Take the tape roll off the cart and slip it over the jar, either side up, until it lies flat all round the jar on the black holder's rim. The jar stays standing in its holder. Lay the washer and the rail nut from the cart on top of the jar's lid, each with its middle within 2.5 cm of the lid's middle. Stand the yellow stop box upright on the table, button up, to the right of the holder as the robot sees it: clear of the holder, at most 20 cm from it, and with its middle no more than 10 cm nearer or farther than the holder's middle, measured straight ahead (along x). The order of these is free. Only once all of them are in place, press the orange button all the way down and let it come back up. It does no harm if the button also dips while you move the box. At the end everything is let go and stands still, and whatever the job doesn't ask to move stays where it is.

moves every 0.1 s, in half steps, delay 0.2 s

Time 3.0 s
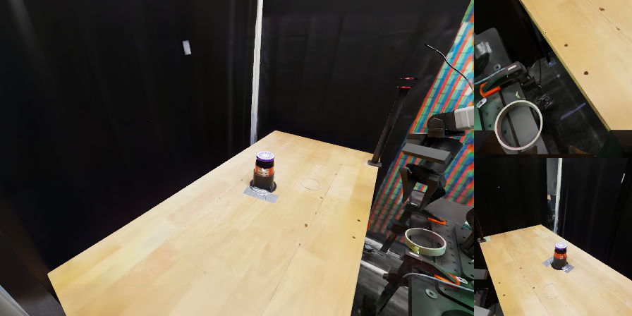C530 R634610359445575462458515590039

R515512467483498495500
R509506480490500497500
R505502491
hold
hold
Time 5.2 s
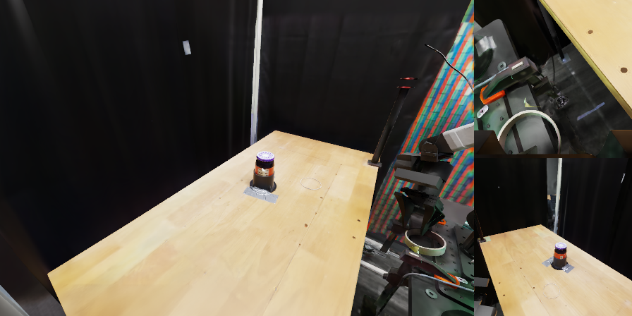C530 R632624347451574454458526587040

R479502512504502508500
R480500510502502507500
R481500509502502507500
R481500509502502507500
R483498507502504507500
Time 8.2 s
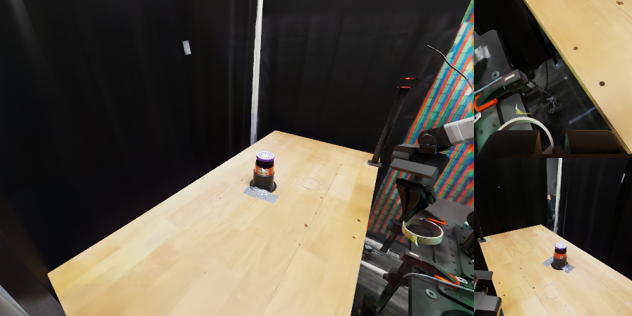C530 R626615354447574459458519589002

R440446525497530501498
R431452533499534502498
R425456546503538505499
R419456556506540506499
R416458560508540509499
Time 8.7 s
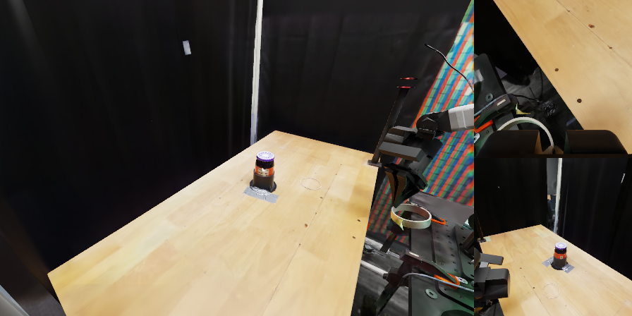C530 R614606359443575466471520594002

R418462562506540506499
R419466565507542504498
R420466567508542502499
R420464567510542503499
R420462569511542504499
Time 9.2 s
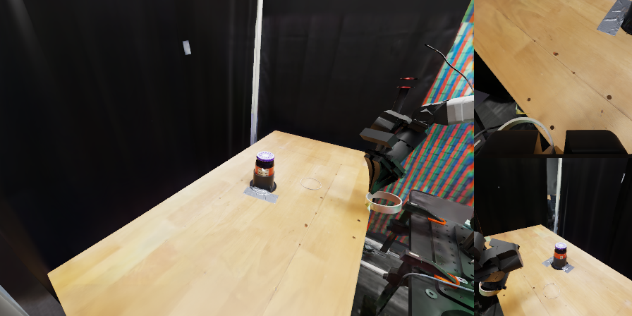C530 R601601367437574479487517598002

R420462569511542506499
R421462570511542506498
R421462570511542506498
R421460570511542506499
R422460568511542506499
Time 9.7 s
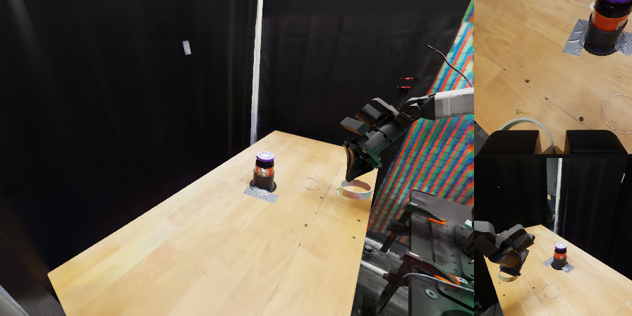C530 R585596377433575496507511599002

R422458568510542507499
R423458566510542507499
R423458566510542507499
R423458564508542507499
R425460565508542507499
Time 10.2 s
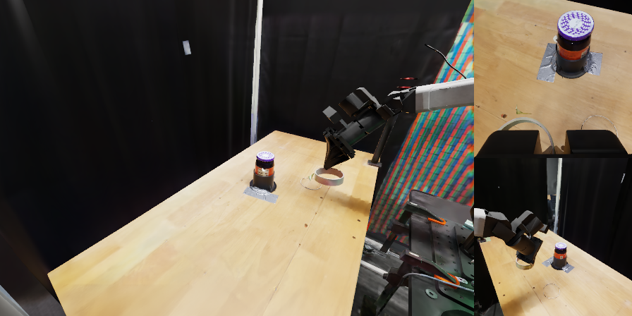C530 R572591387433574511524507597002

R428460563508542507499
R451470548506534506499
R458472541506530506499
R463476537505528504499
R459474537505528504499
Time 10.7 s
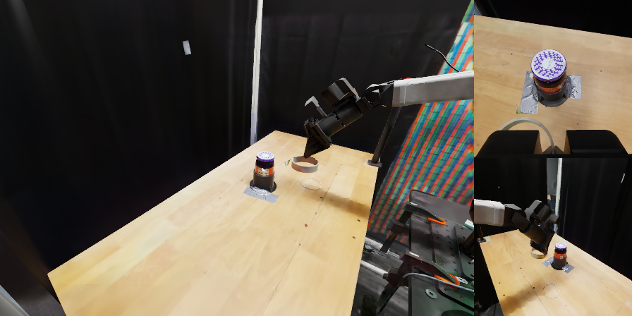C530 R560586395435572525540504592002

R468480528503522503499
R479486521502520501499
R486490519500518500499
R486492517500518500499
R488494513500516500498
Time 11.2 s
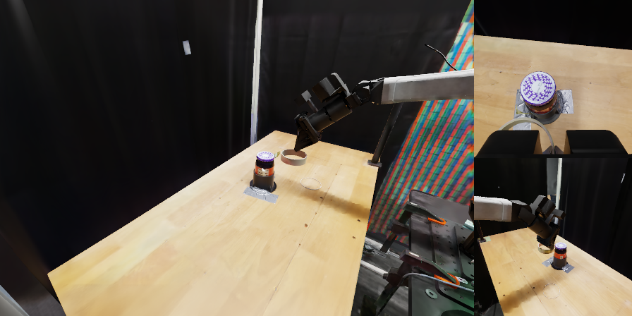C530 R552583401436569535549501587002

R488494511498516499499
R488494511498514499499
R488492511498514499499
R493496508499512497499
R497498503499510497499
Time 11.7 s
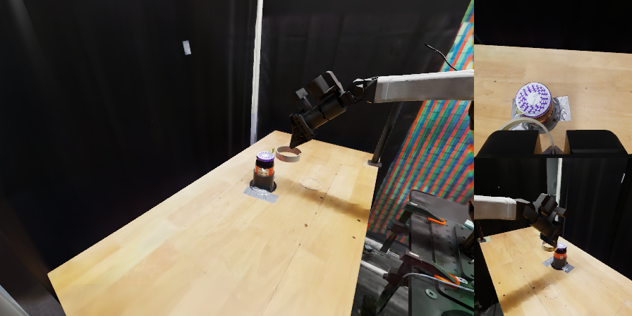C530 R549582403437568538552501585002

R502500501499510497499
R504502499499508497499
R502500501498508499499
R502500501498508499499
R502500501498506499499
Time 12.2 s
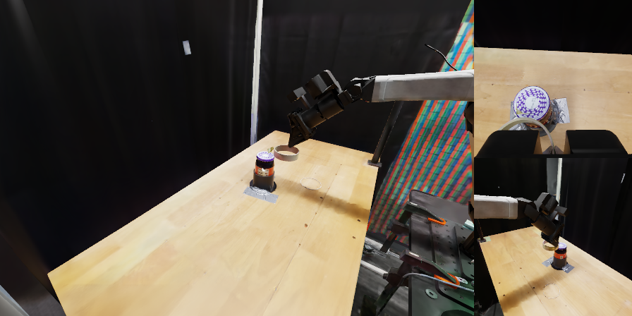C530 R549581404439568540554500584002

hold
hold
hold
hold
R482502511
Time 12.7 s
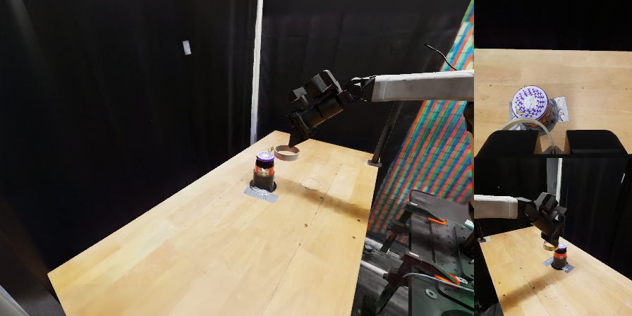C530 R549581404440569541557501582002

R463502524
R444506537
R439510540498502499499
R447518536
R454522532
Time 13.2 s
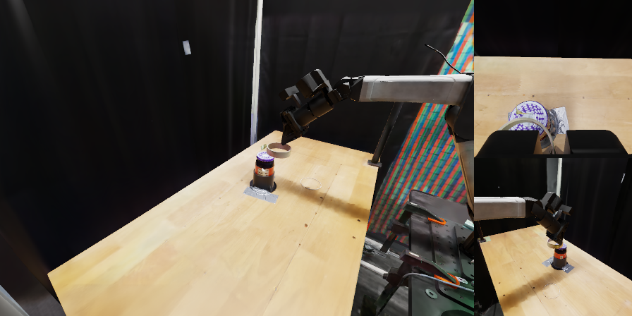C530 R540581410439567542557501582002

R477520514495500494499
R495526503497500495499
R508532494496500492499
R506536495
R503536497
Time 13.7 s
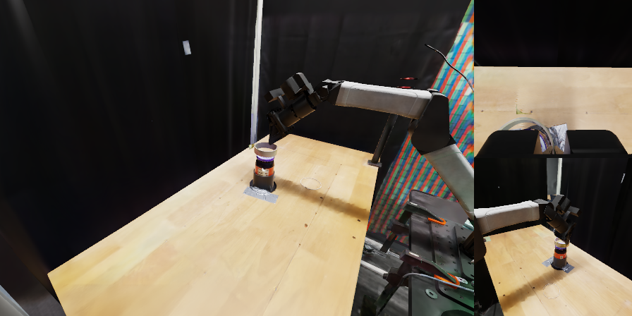C530 R534585414440569541557501582002

R503538499
R500528500
R495508503506500508498
R497490501506500508498
R497484501506500508498
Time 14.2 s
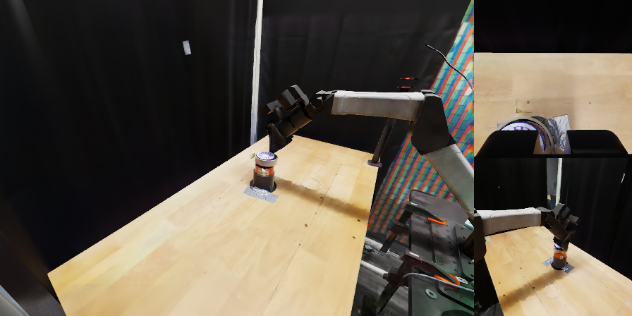C530 R535596413443572539558501582002

R497474503508498509498
R497480503508498509498
R497484501508498509498
R500484500506498508498
R501484498505498506498
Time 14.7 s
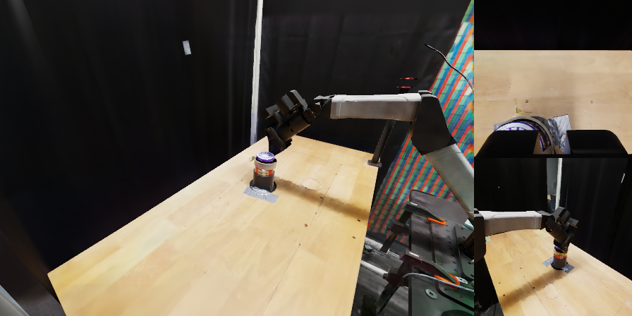C530 R534598414443572540558501581002

R503484499505498506498
R503484499503498505498
R503484499503498505498
R503484497
R503484497
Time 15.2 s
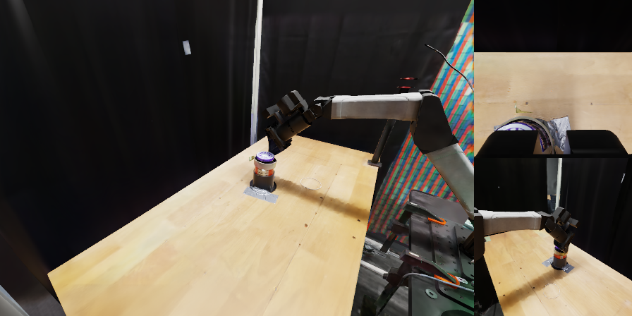C530 R534598414442571541558501581002

R503486497
R503486497
R501488498
R500488500
R500488500
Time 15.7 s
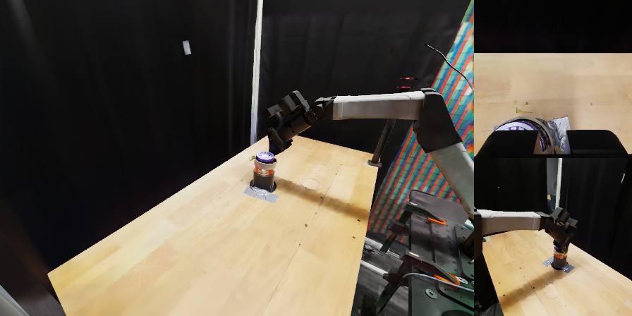C530 R534597414442570541558501581002

R500488500
R500488500
R500492500
R499496497
hold
hold
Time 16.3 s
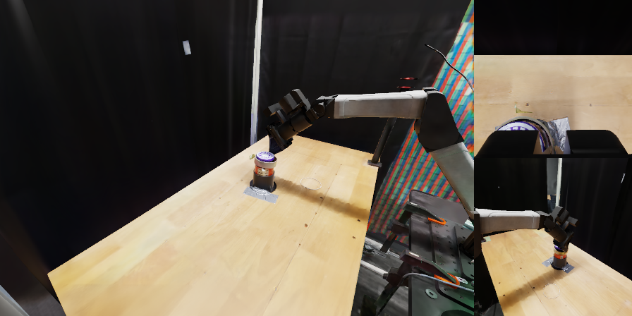C530 R534596414441569541558501581002

hold
R501500503500500500514
R503500503500500500508
R503500503500500500506
R501504503501500498495
R500506500501500498505
R501506503
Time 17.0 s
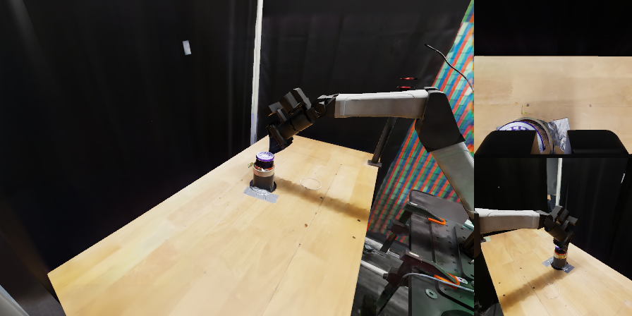C530 R534595414441569541558501582009

R517488493
R530470484
R547462464497500495500
R557458453496498492500
R559484439493498487500
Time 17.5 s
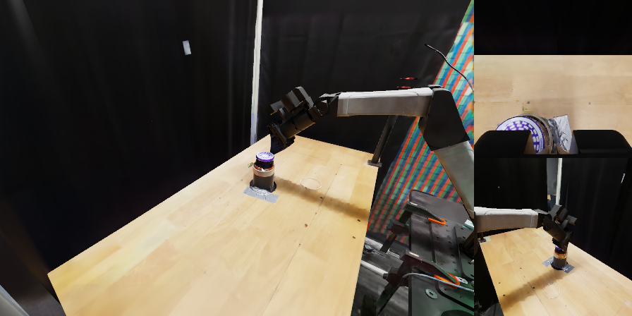C530 R539590411440569541558501582009

R560514431489498482500
R556540421485498474500
R554552416484500472500
R556552417484502472500
R563546421484504472500
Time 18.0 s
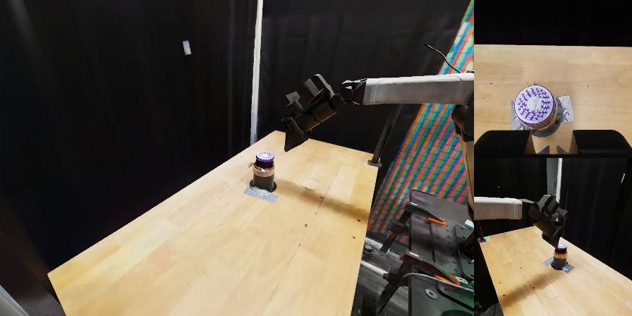C530 R547586399443574536555501584009

R563536426485506474500
R564532430487506475500
R565534428489508476500
R565536428488508473500
R563538426488508473500
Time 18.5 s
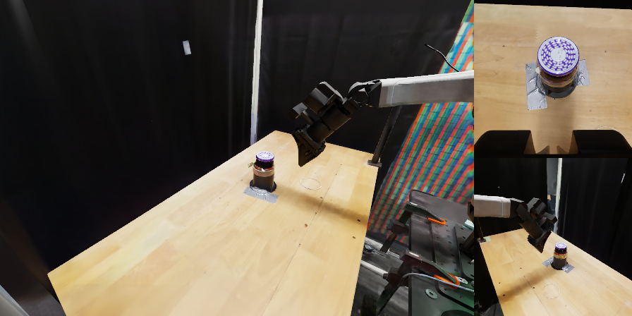C530 R557590383452583528553502585009

R563536427488506473500
R566536429490508472500
R566534429490508472500
R566534431490508472500
R566534431490508472500
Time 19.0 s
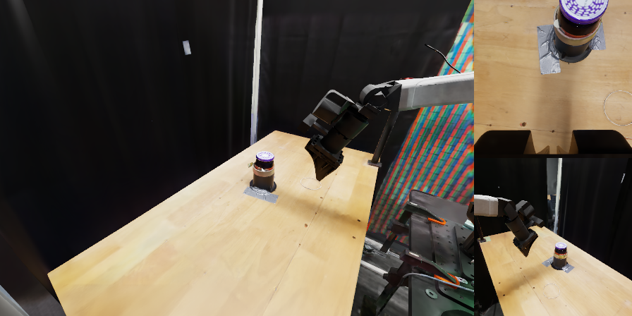C530 R568594366464591520552502586009

R566534431490508472500
R566534429490508472500
R566532429490506472500
R566532431490506472500
R566530431491508474500
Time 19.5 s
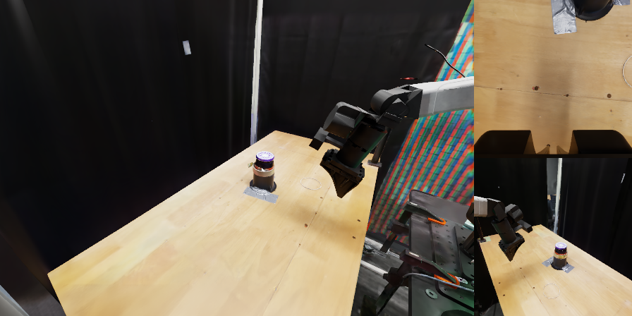C530 R577597352475596513551502586009

R565530428489508474500
R563530426489506474500
R561528427489506474500
R561530425489506474500
R562528423488508473500
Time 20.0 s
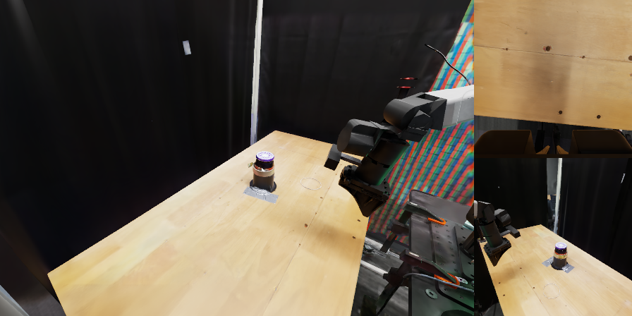C530 R587600338487599508550500586009

R562528423487508475500
R562528423487508475500
R563532426488508477500
R562534429490508478500
R545528451493508483500
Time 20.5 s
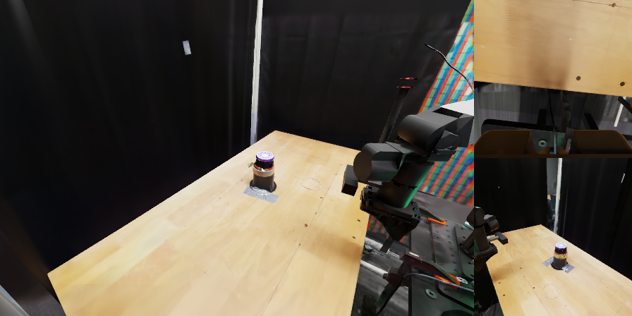C530 R599605321501600500549499587009

R536528459495508488500
R532530464497508491500
R534534467498508493500
R520528471499506497500
R507526477498506499500
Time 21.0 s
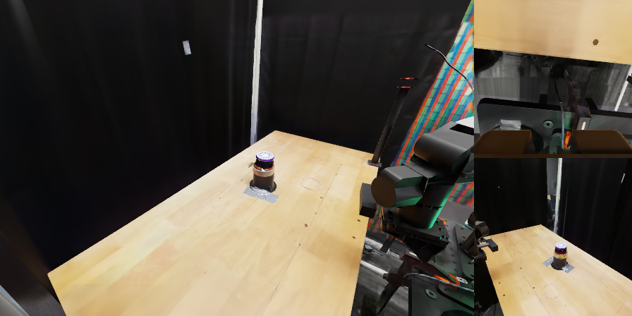C530 R608608314509600498550498587009

R502526480499506502500
R503528482499506502500
R505526483
R503524484499506502500
R500524485
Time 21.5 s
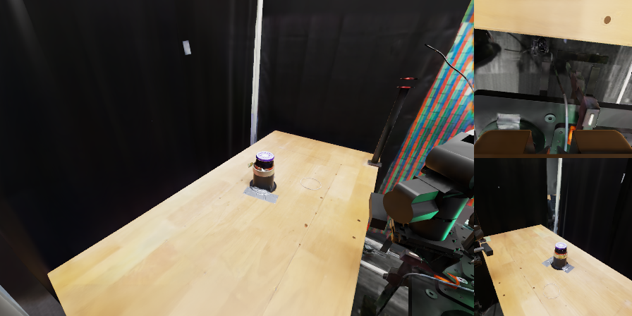C530 R611611311509600497550498586009

R503524484
R502522486
R499518489
R496516492
R495514496
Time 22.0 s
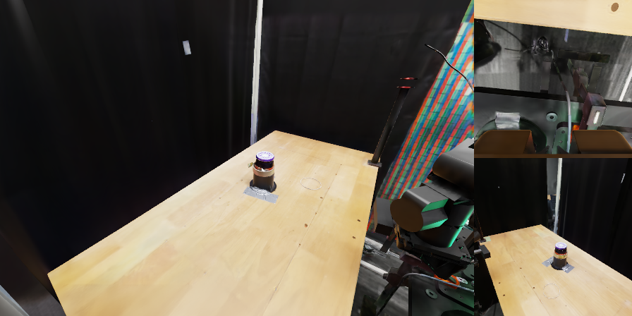C530 R613613309508600497551498586009

R495514496
R495514496
R497514497
R497512497
R499510497
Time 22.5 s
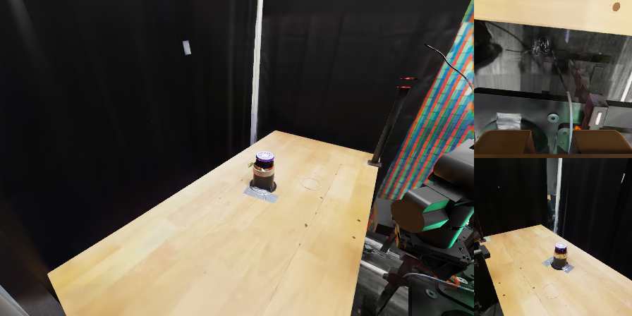C530 R612613309507600497552499586009

R499506497
R501506498
R502506501
R504504501
R504504501
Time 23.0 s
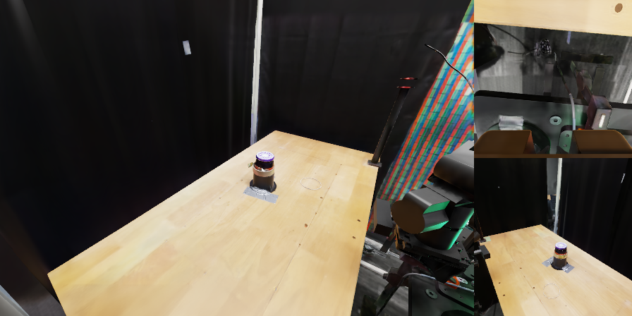C530 R611614309506600497552499585009

R504502501
hold
hold
hold
R504516501501500498520
R504530499501498498520
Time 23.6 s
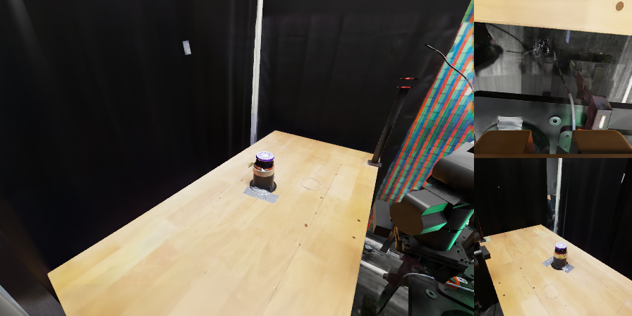C530 R612614309507600497552499585013

R504546499501498498510
R499548497
R493538496500498506500
R487532496500498508500
R485526495499498510500
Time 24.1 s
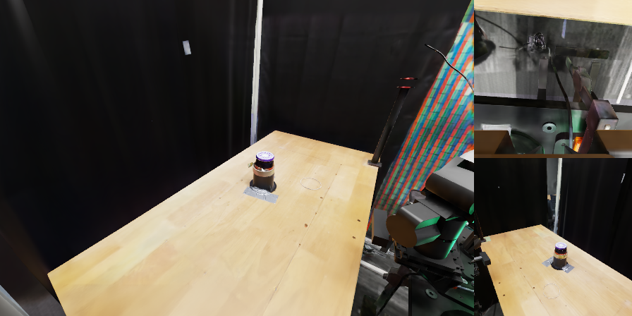C530 R615622309512599498551496586028

R484526497500500508500
R488522498500500506500
R488514498
R488510498
R488508498
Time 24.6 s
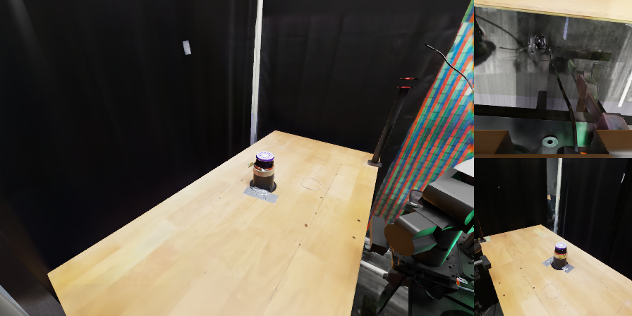C530 R615627309510599498551497586028

R492508498
R494510498
R494508500
R492508500
R492508500
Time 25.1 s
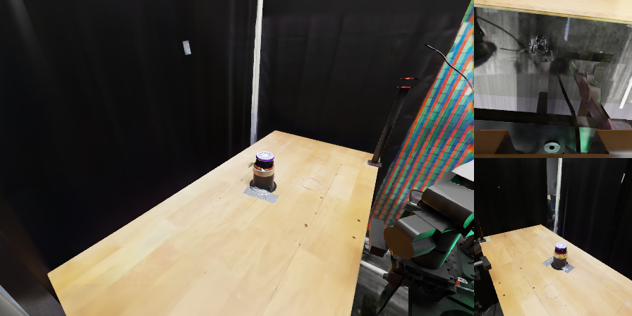C530 R615628308510599498551497586028

R492510500
R492510500
R492510500
R492510500
R492510500
R492510500
R492510500
R492510500
R492510500
R492510500
R492510500
R492510500
R492510500
R492510500
R492508500501500504493
R492504500501500504493
R493504502501500503487
R496504505504500501489
R496504505504500501493
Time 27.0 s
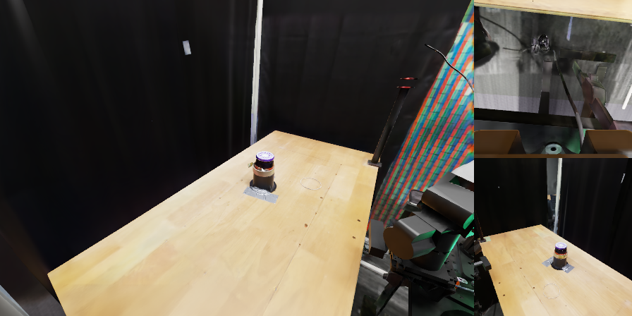C530 R614628307509600496551499586018

R498504506504500501490
R498502506504500501494
R498502506504500501494
R495482509504500501494
R493462510
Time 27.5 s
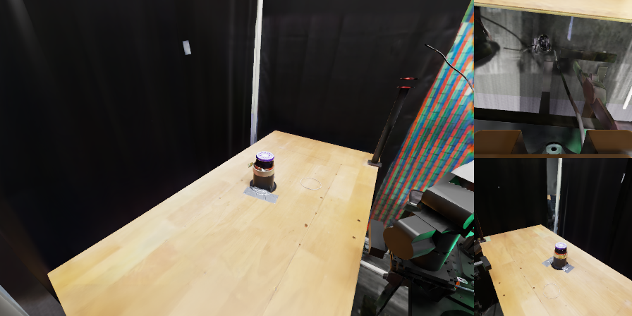C530 R614628307509600496551499586017

R484436518
R474412523505498506490
R459402535503498511490
R457404549504498514490
R456418561508496515490
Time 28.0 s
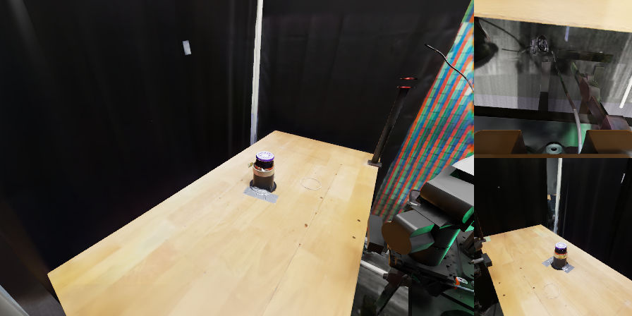C530 R610622309508600498552498586017

R456430568510494516490
R453438571511494518490
R449440574511494518490
R445440575511492518490
R443442574510492520490
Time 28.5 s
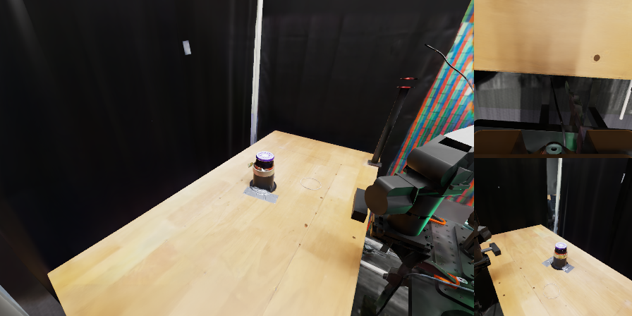C530 R599613322498600503554498584017

R443446574511492518490
R447452574512492516490
R443454574512492516490
R441454574511492518490
R437452574512494521490
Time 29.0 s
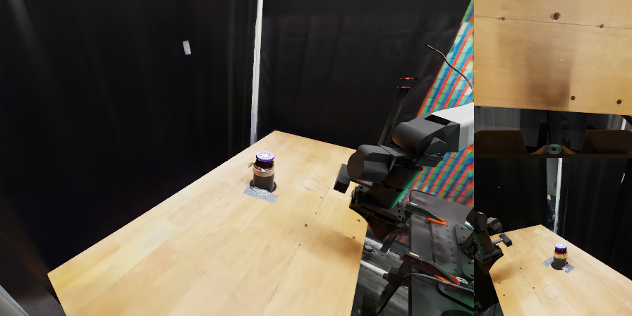C530 R588607335488599509553499585017

R434450576512494521490
R430450576514494523490
R429448578514494523490
R432448577514494523490
R432448577514494523490
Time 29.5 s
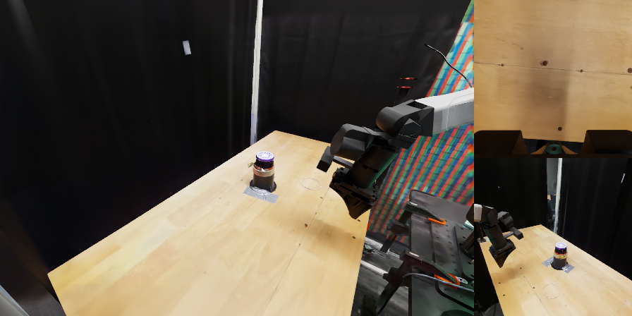C530 R578603346479597514553499585017

R432448577514494523490
R431448579514494523490
R431446579514494523490
R433444580514494523490
R434444578514494523490
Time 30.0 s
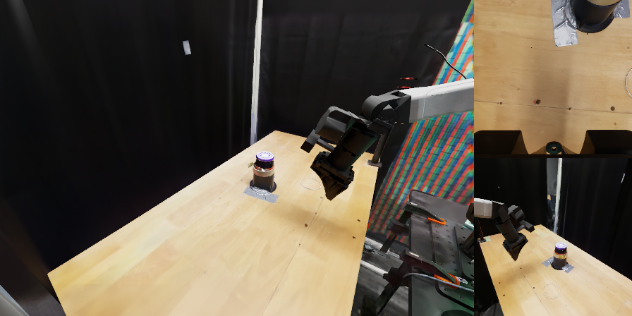C530 R566598359468593520552500585017

R434444578514494523490
R434446576514494523490
R434444576514494523490
R437444574514494523490
R437442574513494525490
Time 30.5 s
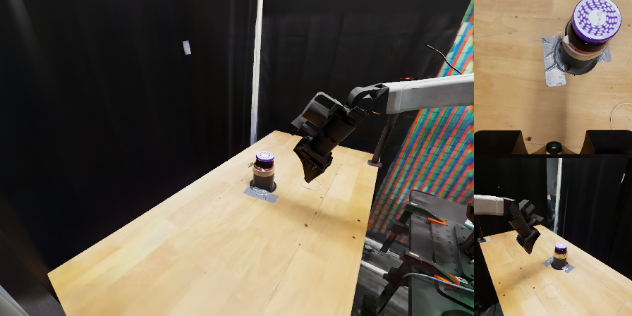C530 R553592374458586527553499585017

R437442574511494524490
R437442574511494524490
R435442574511492524490
R438444571512492523490
R439446569512492523490
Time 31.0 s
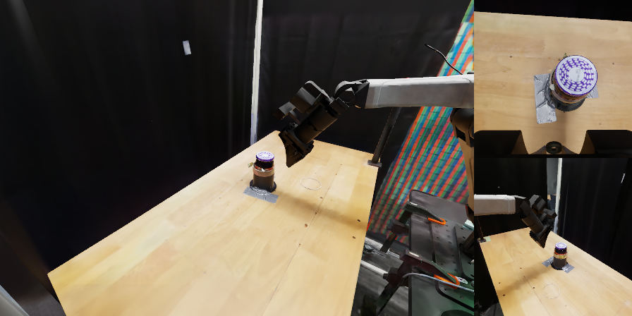C530 R541587388448579534553499585017

R442450566510492520490
R460458546508492515490
R467474538503492509490
R476488528501492504490
R477494526499492502490
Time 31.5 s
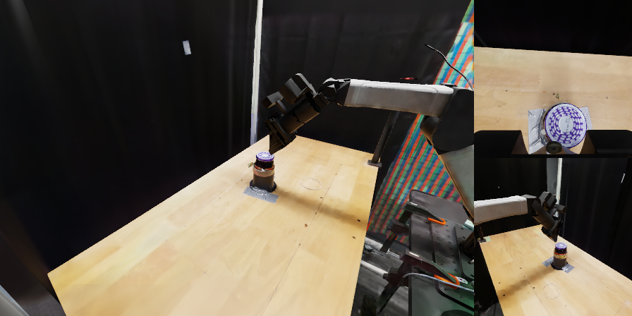C530 R530584398441571538553499585017

R495500517498494499490
R505502512495494494490
R508500509495494494490
R505498510497494497490
R510504507495494494490
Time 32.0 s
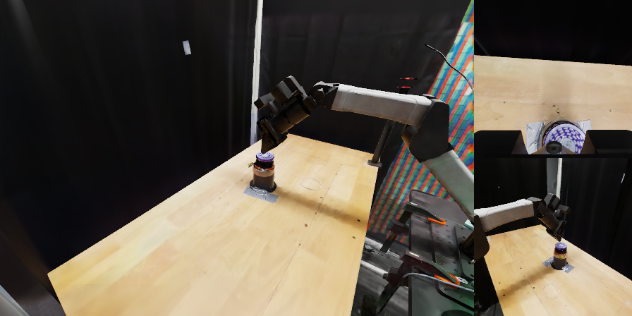C530 R525585401440570538553499585017

R510504507494494494490
R508504509495494494490
R513504506494494494490
R523504501494494492490
R521494500495494494490
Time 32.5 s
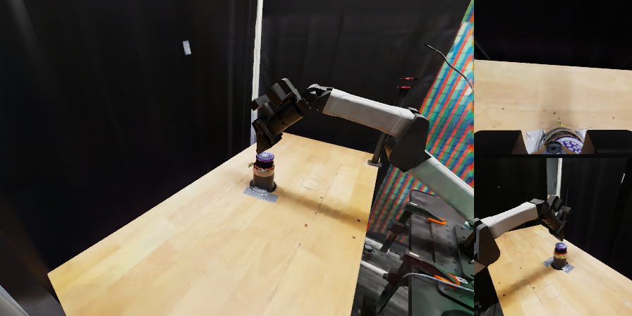C530 R522588403440570537552499585017

R521488500497494495490
R518484502497494497490
R516486503497496497490
R516488503497496497490
R514490502
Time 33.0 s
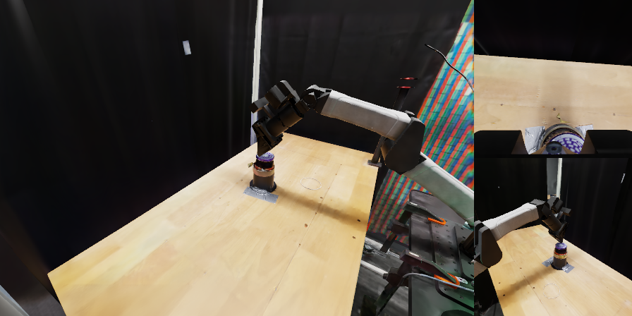C530 R523588403441572536552499586017

R510496501
R504500499
hold
hold
R496498499
